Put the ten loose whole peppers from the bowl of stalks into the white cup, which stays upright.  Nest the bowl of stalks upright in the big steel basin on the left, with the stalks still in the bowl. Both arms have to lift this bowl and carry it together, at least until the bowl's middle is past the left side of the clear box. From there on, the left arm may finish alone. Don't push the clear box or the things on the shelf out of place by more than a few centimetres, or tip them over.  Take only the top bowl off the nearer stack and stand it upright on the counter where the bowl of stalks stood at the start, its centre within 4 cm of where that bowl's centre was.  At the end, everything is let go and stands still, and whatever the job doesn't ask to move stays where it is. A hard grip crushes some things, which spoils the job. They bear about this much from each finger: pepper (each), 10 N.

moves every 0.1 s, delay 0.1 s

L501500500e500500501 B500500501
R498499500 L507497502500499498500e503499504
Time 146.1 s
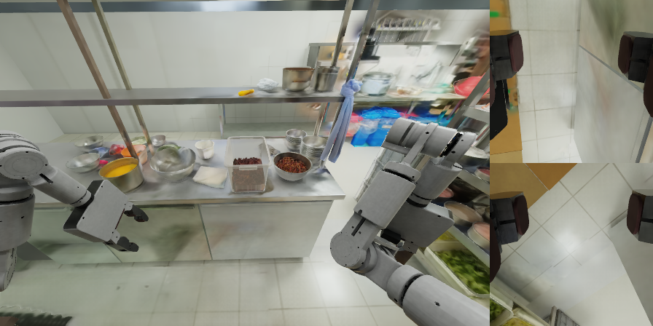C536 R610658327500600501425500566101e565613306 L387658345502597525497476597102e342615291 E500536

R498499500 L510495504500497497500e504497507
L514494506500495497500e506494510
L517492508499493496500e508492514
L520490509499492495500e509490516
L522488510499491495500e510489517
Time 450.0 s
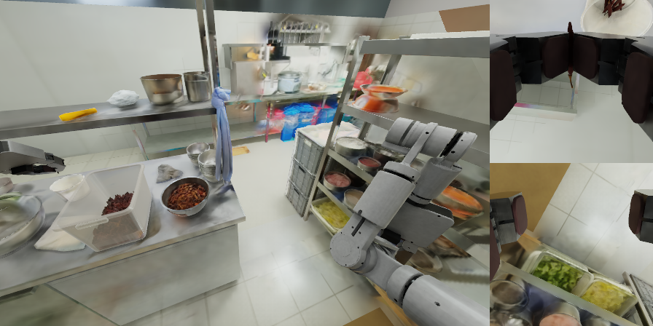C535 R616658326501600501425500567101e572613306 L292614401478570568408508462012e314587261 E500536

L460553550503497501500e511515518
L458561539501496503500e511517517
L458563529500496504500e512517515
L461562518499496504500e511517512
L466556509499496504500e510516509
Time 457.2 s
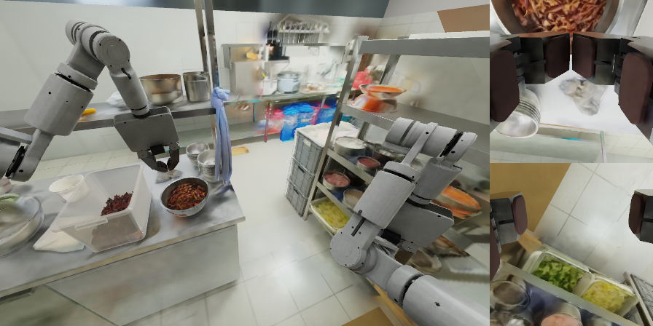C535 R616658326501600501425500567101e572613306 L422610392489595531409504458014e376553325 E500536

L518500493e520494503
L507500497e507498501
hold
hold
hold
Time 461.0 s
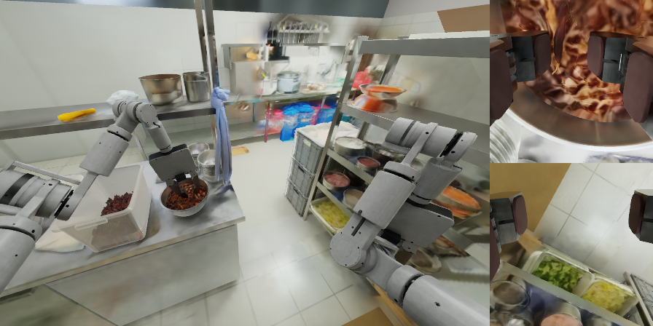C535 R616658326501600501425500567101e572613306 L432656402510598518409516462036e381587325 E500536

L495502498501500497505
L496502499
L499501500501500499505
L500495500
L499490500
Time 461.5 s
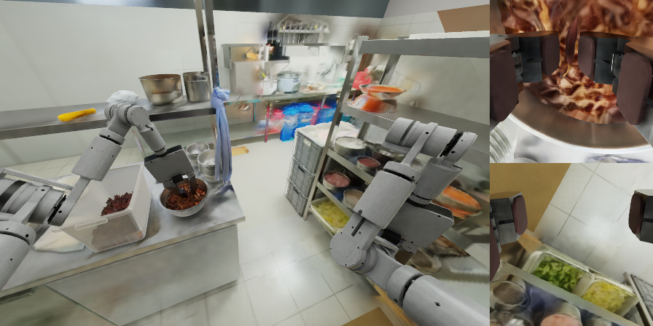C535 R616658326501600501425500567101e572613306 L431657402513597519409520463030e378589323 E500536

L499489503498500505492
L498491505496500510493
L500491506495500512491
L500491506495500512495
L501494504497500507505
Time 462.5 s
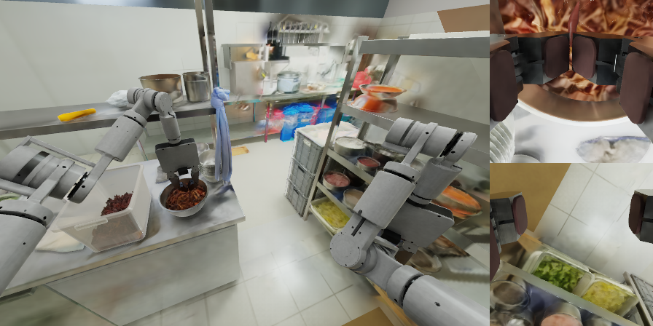C535 R616658326501600501425500567101e572613306 L430651404496599512408501462013e395574329 E500536

hold
hold
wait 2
L501504496499504500515
L502506493498507499515
L502507492498507499500
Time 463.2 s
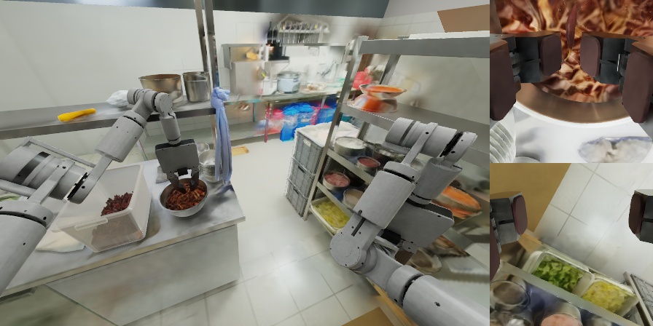C535 R616658326501600501425500567101e572613306 L430652403496599511406500465025e395575329 E500536

L501506493498506499500
L501507496499503500500
L500507498
L500507498
L500506498
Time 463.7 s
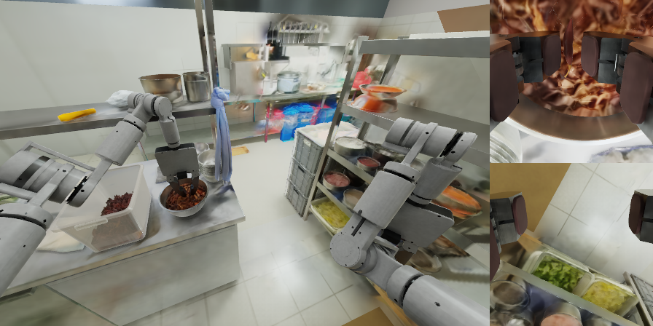C535 R616658326501600501425500567101e572613306 L431656400497600509404500472026e393577328 E500536

L500504499
L500504499500500500505
L500505500
L500504500
L500504500500500500494
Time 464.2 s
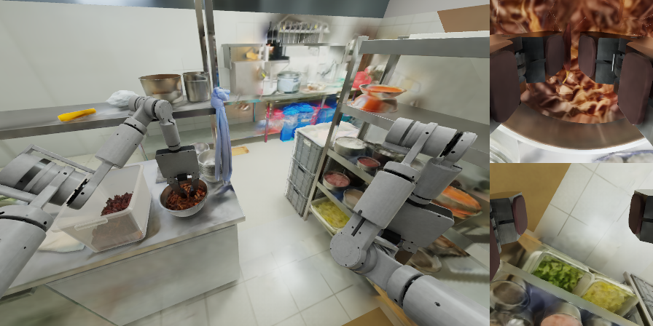C535 R616658326501600501425500567101e572613306 L431658400497600509404500472025e392579328 E500536

L500504500500500500494
L500503500500500500509
L500503500500500500495
L500503500500500500494
L500503500500500500505
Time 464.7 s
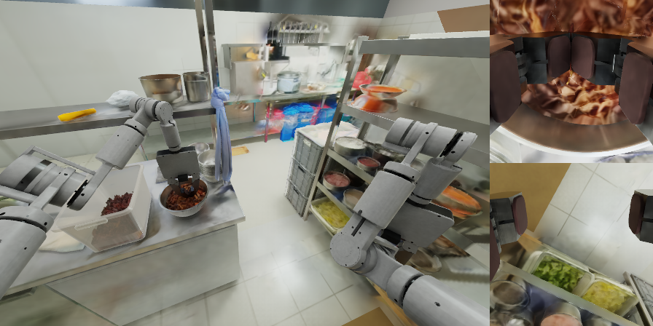C535 R616658326501600501425500567101e572613306 L431659400498600509404500473012e392580328 E500536

L500502500
L500503500
L500503500500500500505
hold
hold
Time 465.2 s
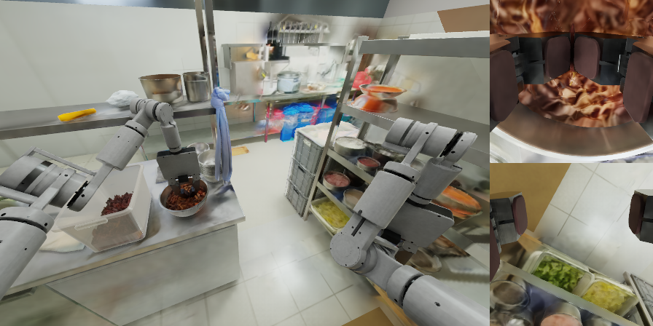C535 R616658326501600501425500567101e572613306 L431660400498600510404500473012e392581328 E500536

L500499499
L500498499
L500497500
L500497500
L500498501
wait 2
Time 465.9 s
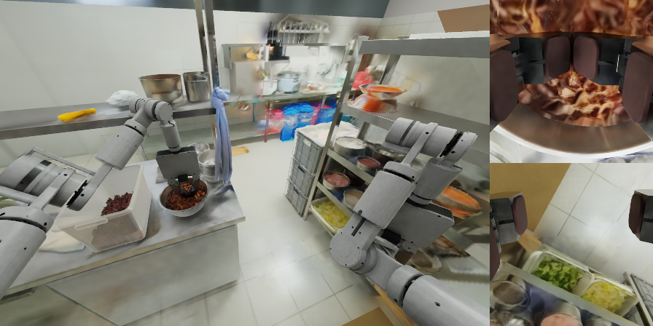C535 R616658326501600501425500567101e572613306 L431659400498600509404501472012e392580328 E500536

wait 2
L500498500
L500496500
L500493500
L500491500
L499489504
L498489508
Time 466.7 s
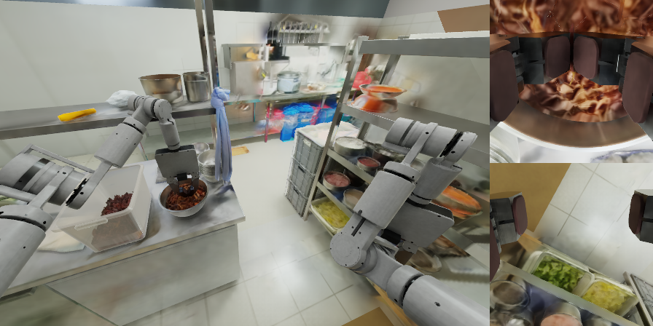C535 R616658326501600501425500567101e572613306 L430656400498600509404500472012e392578328 E500536

L498489509
L498491507
L499495504
hold
hold
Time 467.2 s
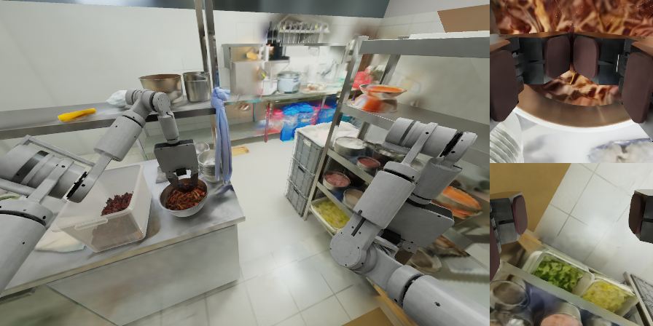C535 R616658326501600501425500567101e572613306 L430652403498600509404500472012e394573329 E500536

hold
L500488501501499500500e498494500
L499459500505496501500e490482501
L495429496510493502500e478468499
L488414487513492504500e471459497
L480420478513491506500e470458494
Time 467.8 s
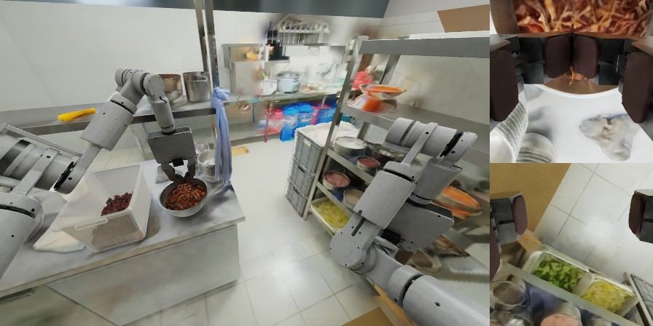C535 R616658326501600501425500567101e572613306 L429632401495598518406501465012e390565329 E500536

L478438475511492506500e474464493
L482463482507495504500e483477494
L491485494503499502500e493491497
L498497499
hold
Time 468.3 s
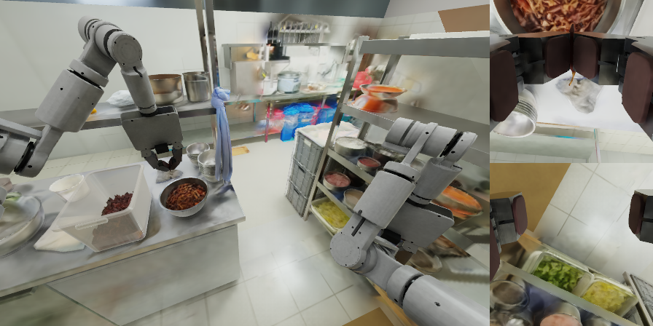C535 R616658326501600501425500567101e572613306 L422609393486594530410501456012e380551326 E500536

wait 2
L497500501e496501499
L487500505501500499500e487504497
L474499509502501497500e473508494
L461499512503502496500e460512489
L449499513505502496500e451516484
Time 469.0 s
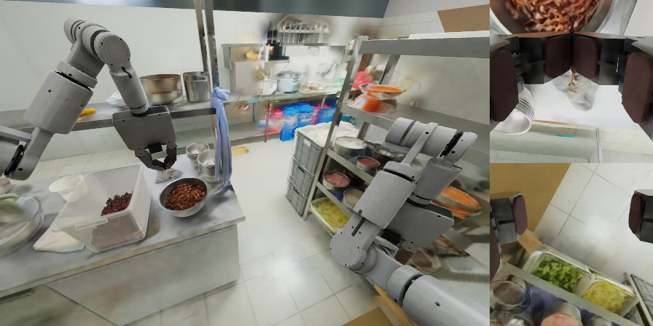C535 R616658326501600501425500567101e572613306 L414609395488594532410503457012e372554324 E500536

L438499512506502496500e444519478
L427500509507501497500e439522470
L417500504508501498500e437525462
L409501498509500500500e438528454
L405502490509499501500e441529447
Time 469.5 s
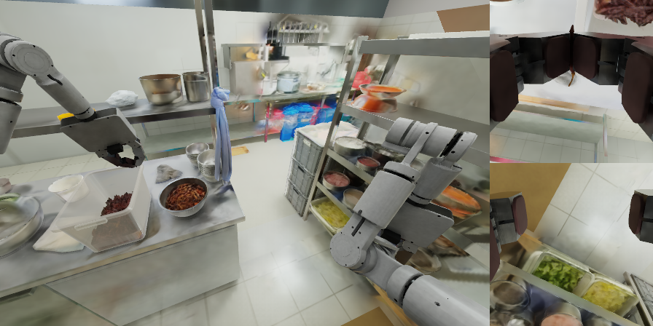C535 R616658326501600501425500567101e572613306 L377609400494590544408512462012e343564309 E500536

L403502482508499503500e446528441
L403502474508498505500e453527436
L408502468508497506500e460526434
L414502463506496507500e469524435
L423501461505496508500e477519440
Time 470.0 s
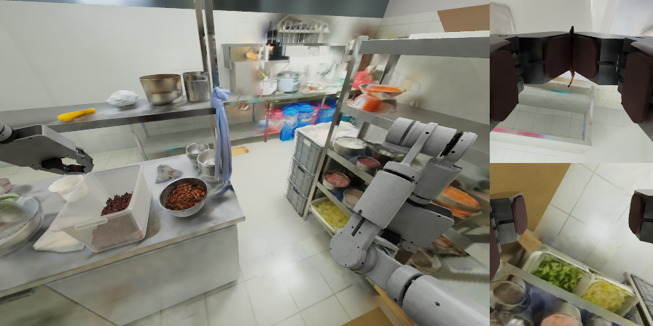C535 R616658326501600501425500567101e572613306 L329609388486582556408510463012e319578278 E500536

L435501462504497508500e483517445
L448501465503498507500e489513454
L463501473502498505500e493509466
L479501483500498503500e497504481
L492500493e499501494
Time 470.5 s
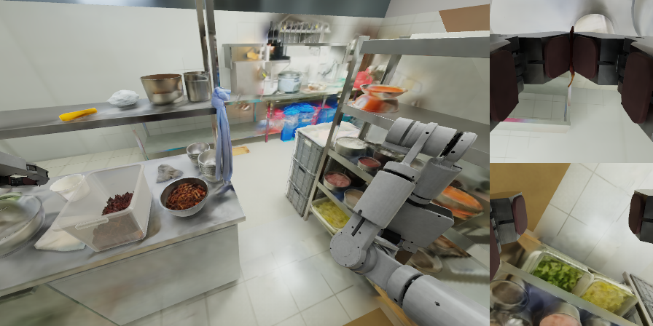C535 R616658326501600501425500567101e572613306 L302610371474576560409501459012e312585255 E500536

L498499499
hold
hold
hold
L500500505e500500500
L498501517502501499500e501501503
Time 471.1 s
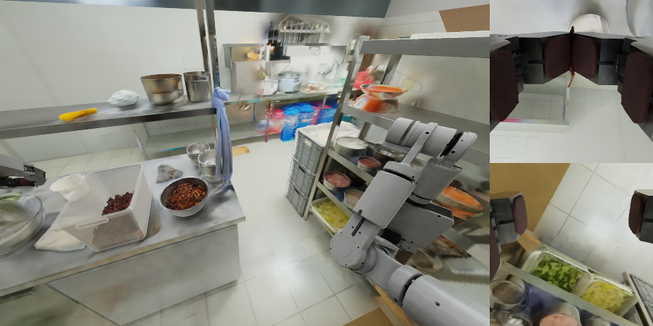C535 R616658326501600501425500567101e572613306 L301610371473576559409500459012e311585254 E500536

L494501534504502498500e502502506
L489509546504502498500e503503512
L484514556505501498500e505504516
L478524560505500498500e506506518
L472533561504499498500e508509520
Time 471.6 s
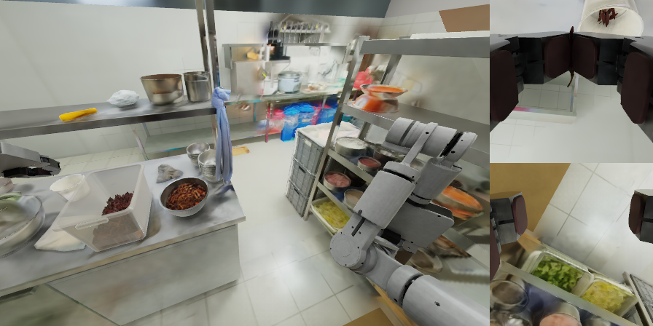C535 R616658326501600501425500567101e572613306 L295612394477571567408506462012e313587259 E500536

L465543557503497500500e509512521
L460552550503497501500e510515519
L458560539502496502500e511517516
L458564527500495503500e511518514
L461562518499496505500e511517512
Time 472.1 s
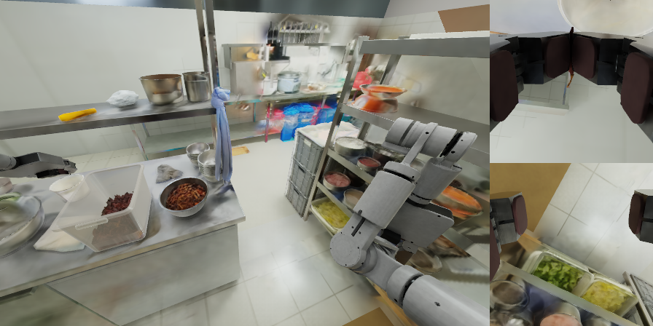C535 R616658326501600501425500567101e572613306 L274636420472566570410507457012e318593268 E500536

L467555510499497505500e510516509
L475543503499497503500e508513506
L486527500e505507504
L495511500e502502502
L499502500
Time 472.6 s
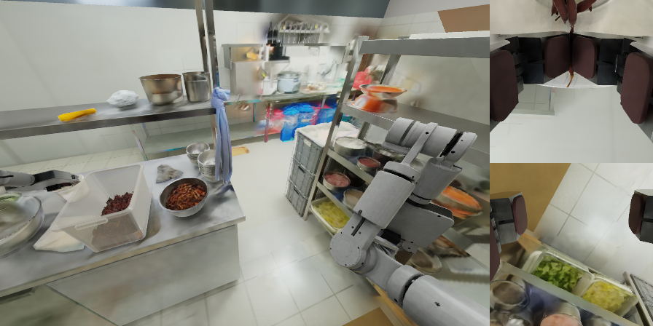C535 R616658326501600501425500567101e572613306 L260657423464565567412500453012e322599271 E500535

hold
hold
hold
L500501500500500501523
L500502500500500501523
L500500500500500500509
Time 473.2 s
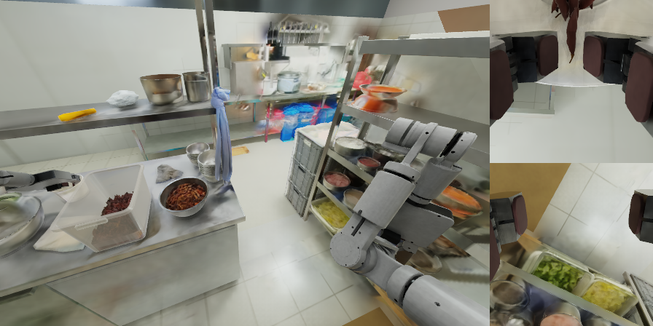C535 R616658326501600501425500567101e572613306 L260657424464564568412500453032e322599272 E500535

L500498500
L500498499
L501498499500500500509
L501499499
L501499499
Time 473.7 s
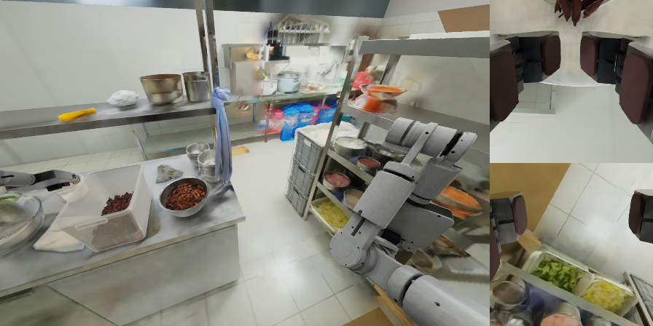C535 R616658326501600501425500567101e572613306 L261657424464565568412500453032e322599271 E500536

L501498497500500500484
L501497496500500500480
L501498497500500501506
hold
hold
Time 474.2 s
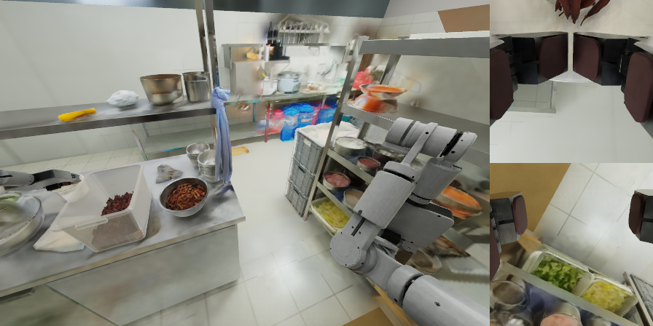C535 R616658326501600501425500567101e572613306 L262655423464564568412500453013e321599270 E500536

hold
hold
hold
hold
hold
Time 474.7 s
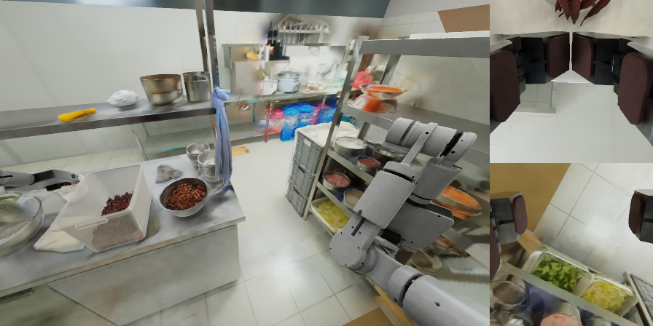C535 R616658326501600501425500567101e572613306 L262655423464564568412500453014e321599270 E500536

hold
L503496500500500499500e500498501
L511484499500501498500e498495500
L521470496500502497500e495491497
L530454493501503496500e492486494
L537445485500504496500e490484491
L540441476499504496500e490483489
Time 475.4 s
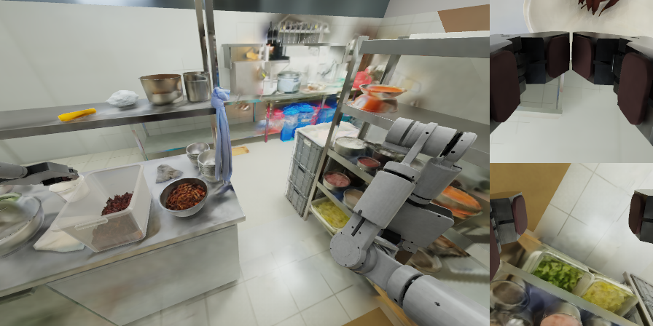C535 R616658326501600501425500567101e572613306 L272643419470567568410504456015e318595268 E500536

L541442466499504497500e490484486
L540446456498504498500e490486483
L536455447497503499500e491487482
L530462442496501501500e492490482
L523473440495500502500e494492483
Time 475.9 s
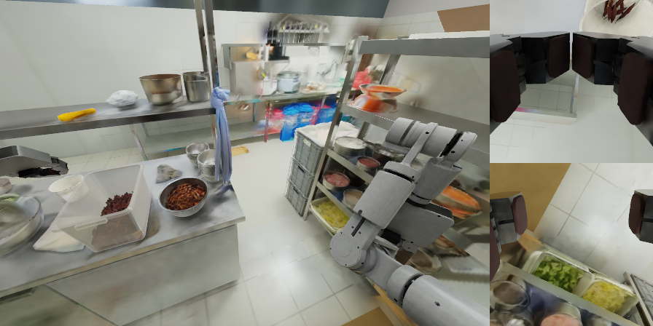C535 R616658326501600501425500567101e572613306 L293618397477572565408506461014e314588260 E500536

L517480445496500502500e495495484
L511487452497499503500e496497486
L507492463497498503500e498498490
L503496477e499499495
L501497492e500500498
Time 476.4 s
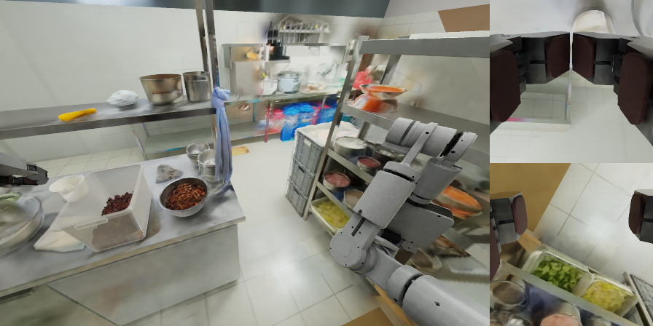C535 R616658326501600501425500567101e572613306 L301610372473575560409500460014e311585254 E500536

hold
hold
hold
hold
Le498491491
Le497485484
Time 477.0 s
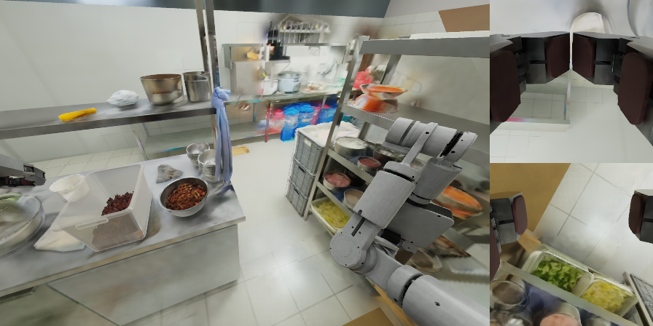C535 R616658326500600501425500567101e572612305 L301610371473576560409500459014e311584253 E500536

L498497499e498481483
Le499481482
R500503499 L501504499e499481480
R499506499 L502508499
R499507499 L501509499
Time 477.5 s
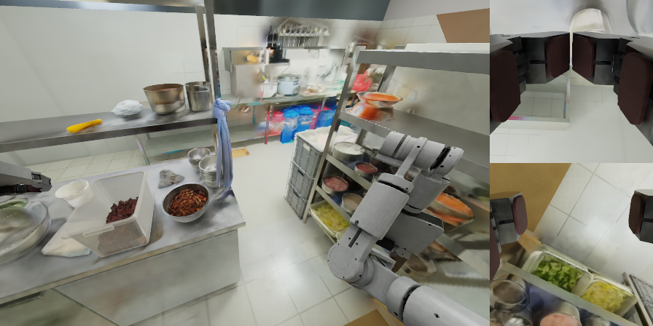C535 R611666329500600500425500567101e564618303 L296617375473575560409500460015e306587250 E500536

R500509501 L501509501
R500509501 L501508500
R500506500 L501506500
R500503499 L500504500
R500502500 L500502500
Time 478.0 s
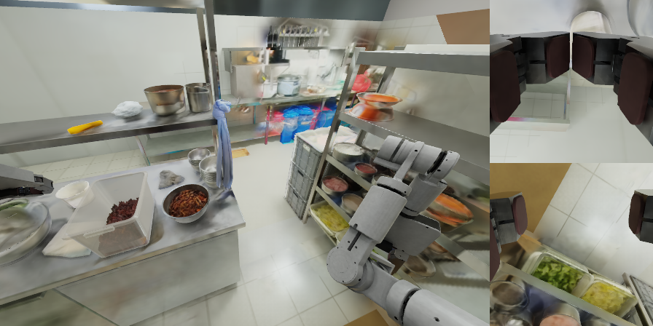C535 R611669328500600500425500567101e563619302 L296620375473575560408500460015e306588249 E500536

hold
hold
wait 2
Re488491500
Re477481500
R497500501e474477500
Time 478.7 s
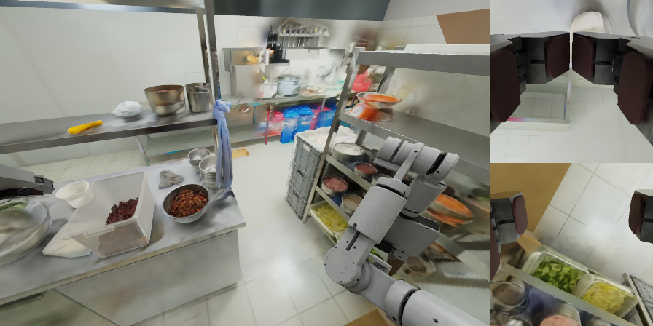C535 R611670329500600501426500567101e561618301 L296621375473575560408500460015e306588248 E500536

Re484486502
Re491494504
R503500498e492496506
R502500498e492496508 Le500511511
Re493499509 Le500514513
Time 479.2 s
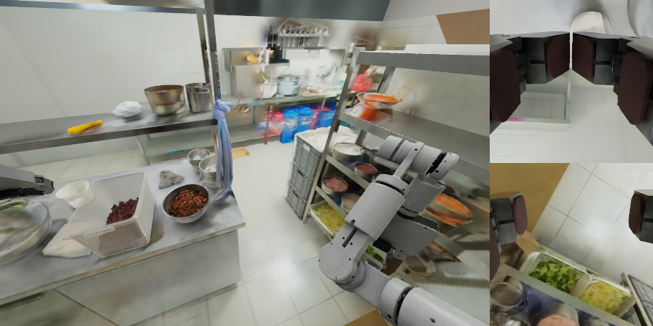C535 R611670329500600501426499567101e557614301 L296621375473576560409500459015e306588249 E500536

R499502501e496502508 L500498502
Re497501509 L500495502
R501498499e498501512 L501502497e501512512
R501497499e498501514 L501504496e501515514
Re498503511 Le501514513
